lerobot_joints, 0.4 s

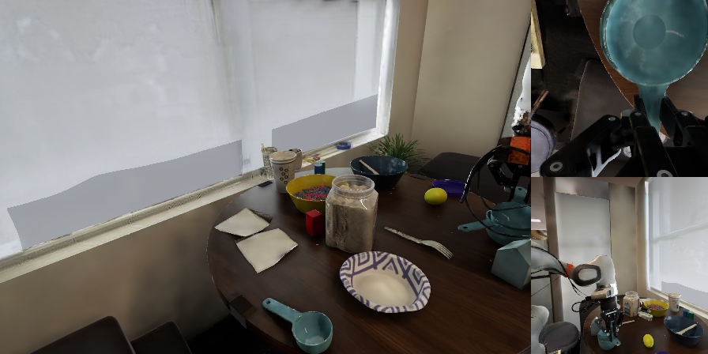R joints -11 -40 -7 -154 -20 118 79, 323 -160 83, 1 -22 -98, 100 8 0, 20. Camera 299 608 420, 68 -62 -39, -69 -71 -9
{"j1.pos": -10.8, "j2.pos": -39.5, "j3.pos": -7.2, "j4.pos": -153.9, "j5.pos": -20.0, "j6.pos": 117.9, "j7.pos": 78.7, "grip.pos": 23}

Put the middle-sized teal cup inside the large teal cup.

{"j1.pos": -11.6, "j2.pos": -38.2, "j3.pos": -7.1, "j4.pos": -155.2, "j5.pos": -20.6, "j6.pos": 120.5, "j7.pos": 79.6, "grip.pos": 0}
